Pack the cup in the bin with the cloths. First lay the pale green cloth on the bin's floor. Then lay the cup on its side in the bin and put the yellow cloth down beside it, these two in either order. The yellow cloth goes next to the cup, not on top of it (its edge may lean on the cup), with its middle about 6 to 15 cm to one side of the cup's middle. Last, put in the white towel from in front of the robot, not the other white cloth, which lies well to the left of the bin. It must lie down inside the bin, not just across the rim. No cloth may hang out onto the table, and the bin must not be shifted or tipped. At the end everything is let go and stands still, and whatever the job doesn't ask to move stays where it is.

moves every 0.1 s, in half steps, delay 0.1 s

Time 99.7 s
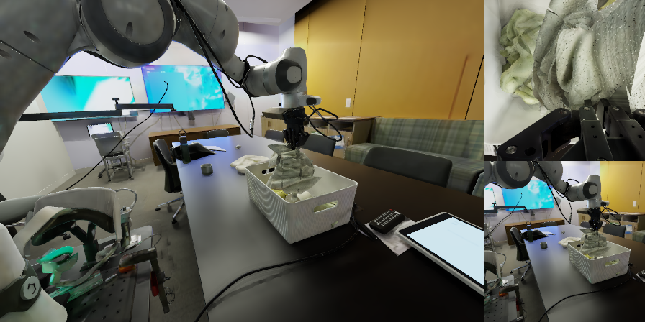C517 R550551418507600506465497594011e454468337

R507590508495504488490
R507600508497502489490
R505584507496502491490
R505584507496502491490
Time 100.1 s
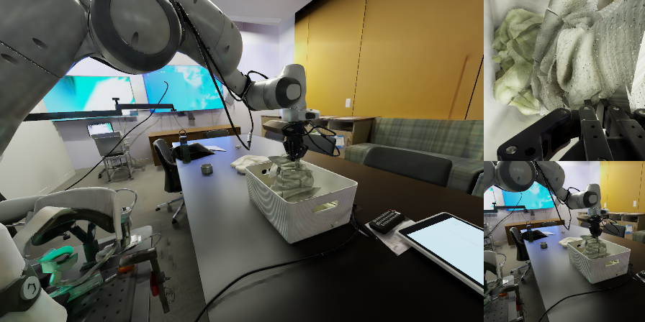C517 R550562418508599506466497594011e455471338

R505580507496502491490
R505578507494502490490
R506576505494502490490
R506568505495502488490
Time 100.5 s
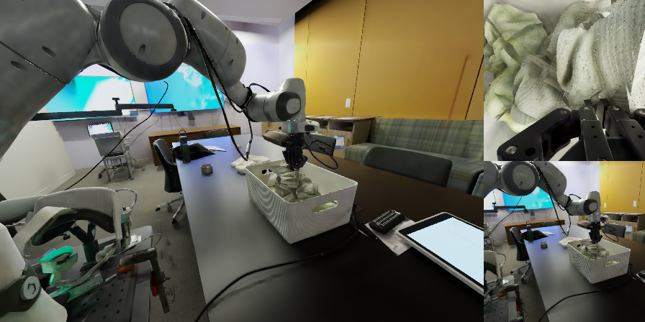C517 R550572418507600506466497594011e457474339

R505560507497502489490
R505550507496502491490
R504544506494502490490
R505540507494502490490
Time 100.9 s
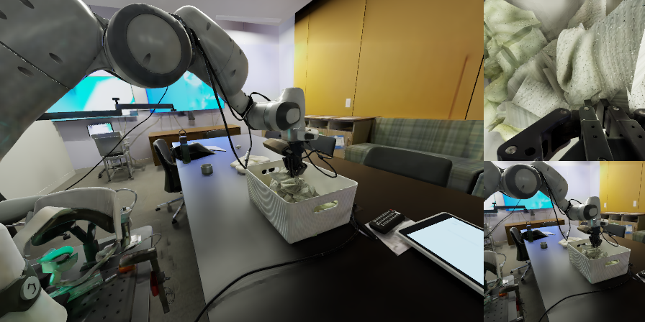C517 R551578418508599507466496594011e458477339

R505538507494502490490
R504540509494500490490
R504540509494500490490
R504534509496500491490
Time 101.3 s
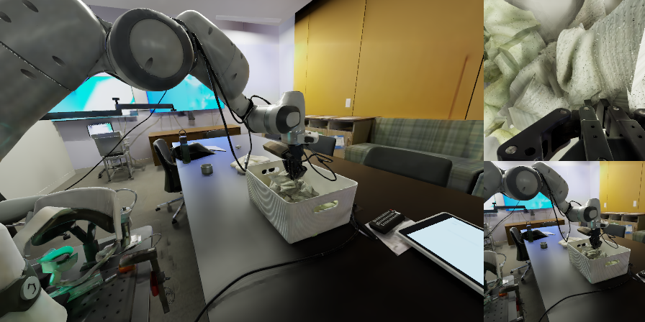C517 R551581417508600506466497594011e459478340

R504532509496500491490
R504532509496500491490
R504530509496500491490
R504530509496500491490
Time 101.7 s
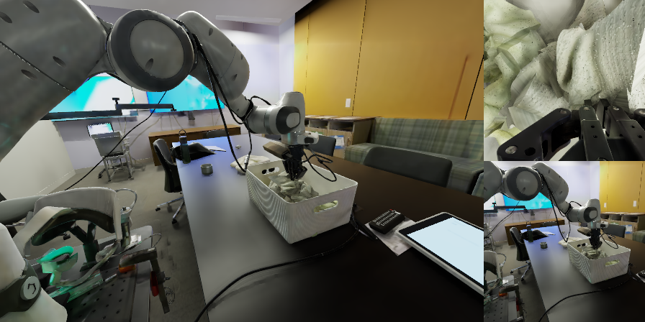C517 R551581417508599506466497594011e459478340

R504530509496500491490
R503530508496502491490
R501528507496502494490
R500528504
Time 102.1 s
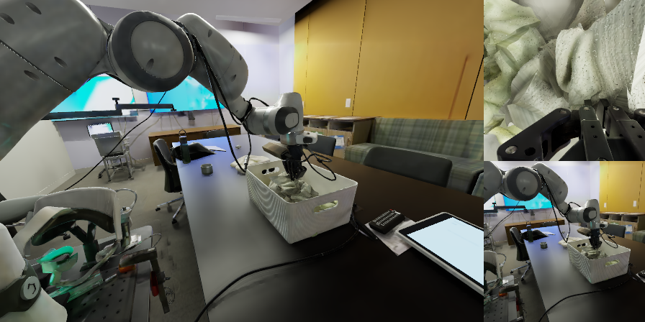C517 R551581418510599505466499594011e458478341

R501528503
R501528503
R501528503
R501528503
R501528503
R501528503
R501528503
R501528503
R501528503499500497540
R501528503499500497540
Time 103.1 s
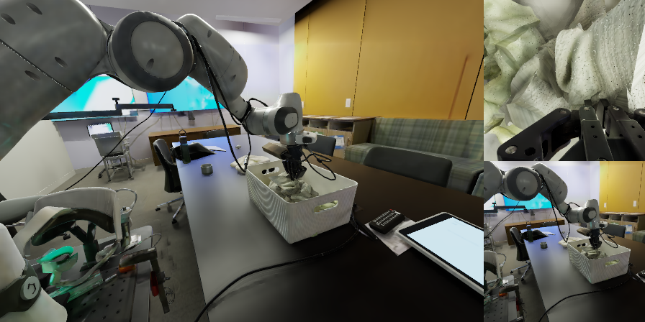C517 R551581418511599505467499594011e458479341

R501528503499500497540
R498528499498500499540
R498526495496500498540
R497524492496500500540
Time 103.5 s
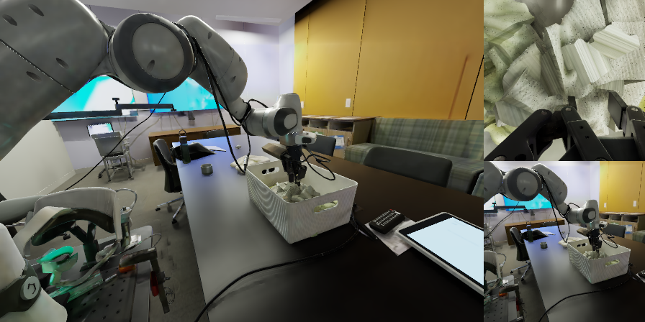C517 R551582419512599506466499594044e458479341

R499520493496500498540
R502500501499500497531
R501484503501502498522
R501478503500502500513
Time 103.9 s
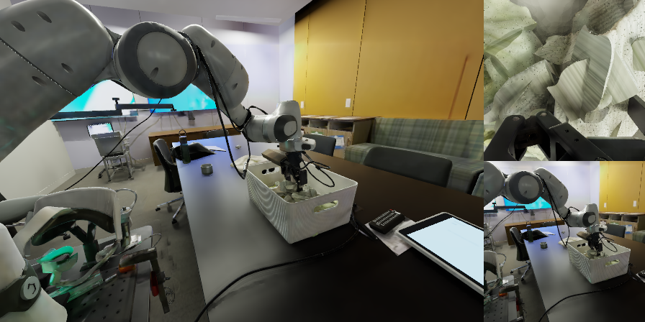C517 R551588418512599504466500594081e459481342

R500478500
R501480498
R497486496
R496494495
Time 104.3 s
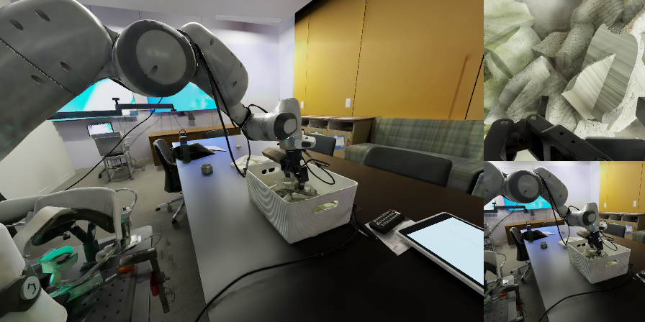C517 R552585419513599505467500594089e458481342

R493500496
R495502497
R496502500
hold
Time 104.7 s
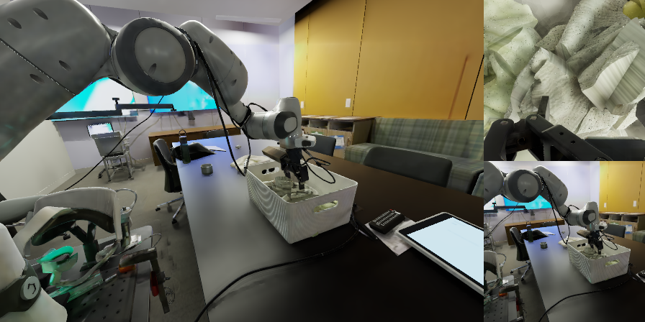C517 R551585418512599504467500594089e458480342

R497476501
R496452500
R491412500
R485382499
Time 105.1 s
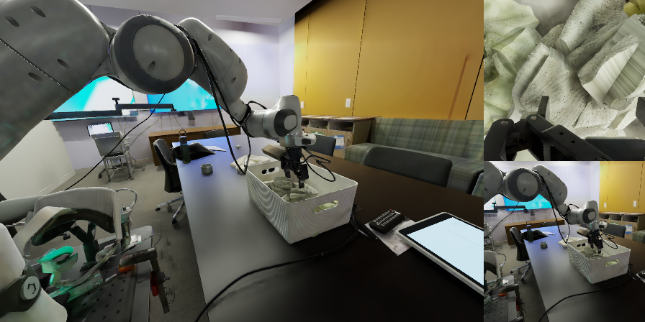C517 R551582418512599504467501594089e457478341

R475362496503500499500
R462358494
R448364491
R437372488
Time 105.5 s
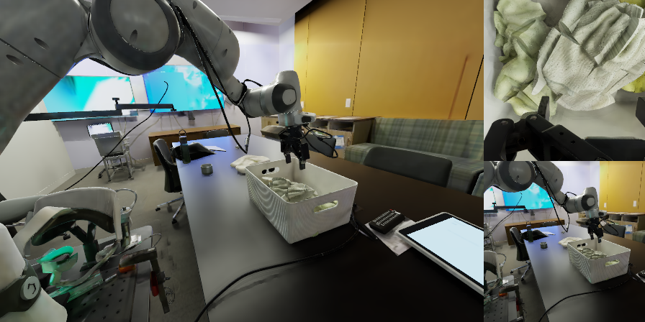C517 R551561418514599503467502594089e453469339

R438396489504498502500
R443418489
R457456491
R470486493
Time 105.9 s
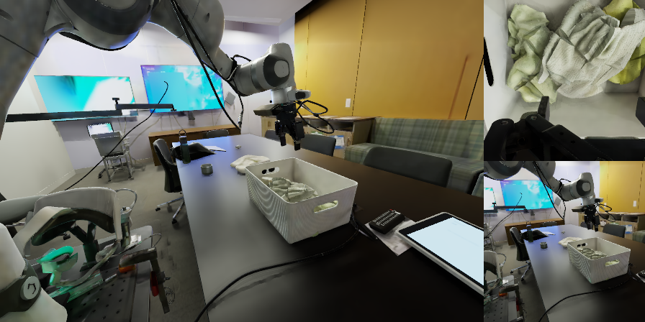C517 R545543417515599504467502594089e447459335

R479504498
R484512501
R487510503
R490506506
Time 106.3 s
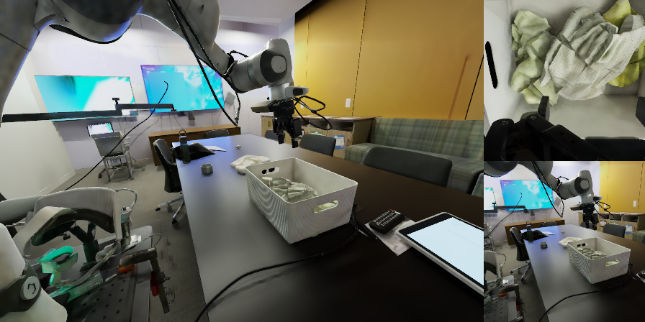C517 R543542415514599503467502594089e445457334

R493502505
R497500505
hold
hold
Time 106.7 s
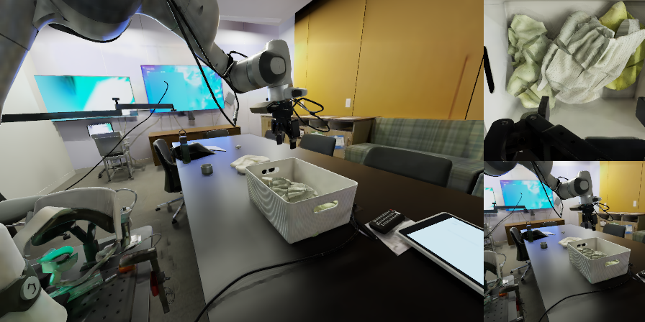C517 R541543416513599504467501594089e445456334

hold
hold
hold
hold
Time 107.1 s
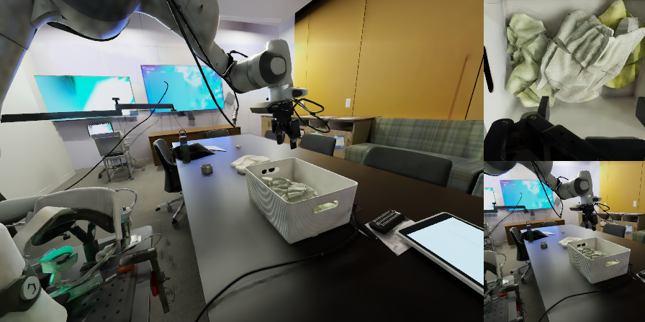C517 R541543416514599505467500594089e445456333

hold
hold
hold
hold
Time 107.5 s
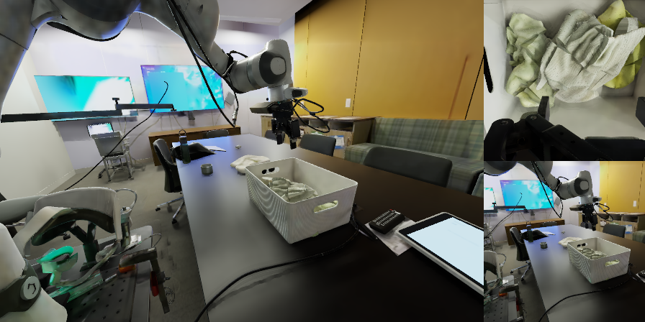C517 R541543416514599505467500594089e445456333

hold
hold
hold
hold
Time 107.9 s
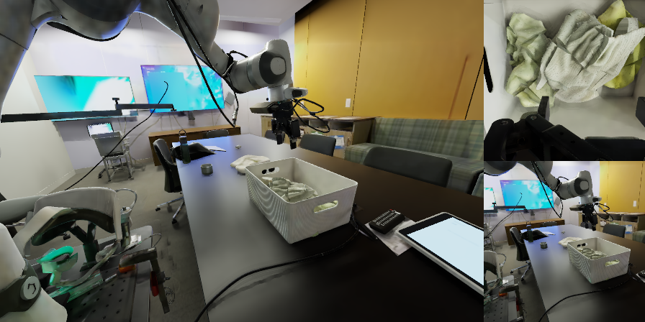C517 R541543416514599505467500594089e445456333

hold
hold
hold
hold
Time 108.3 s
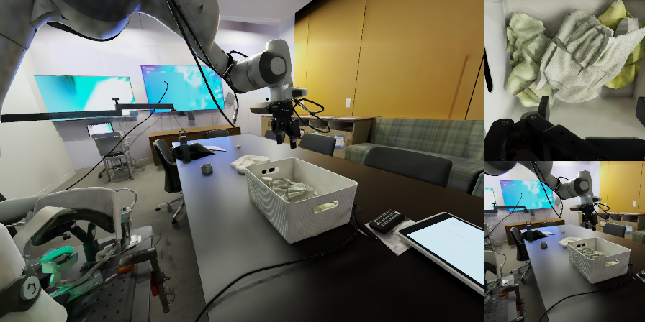C517 R541543416514599505466500594089e445456333

done
